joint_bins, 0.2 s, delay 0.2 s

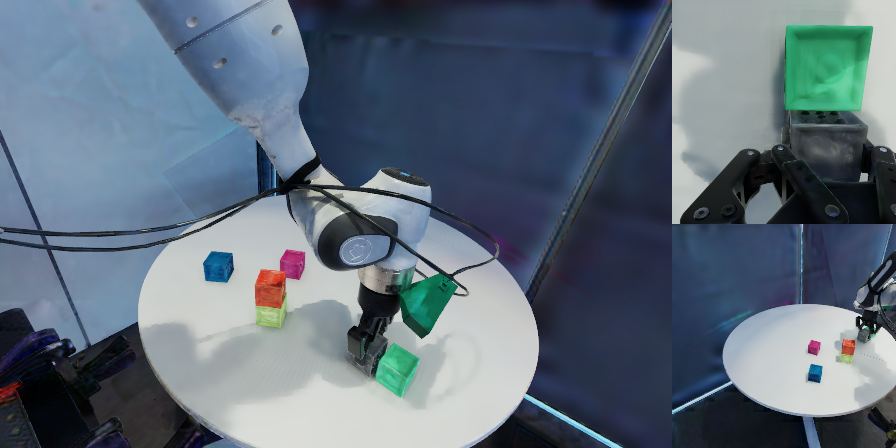R joints -17 45 -8 -106 9 149 -120, 567 -264 34, -2 0 -100, -100 0 2, 54. Camera 189 -421 509, 73 50 -47, 60 -79 9

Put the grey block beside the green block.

128 128 128 128 128 128 128 39
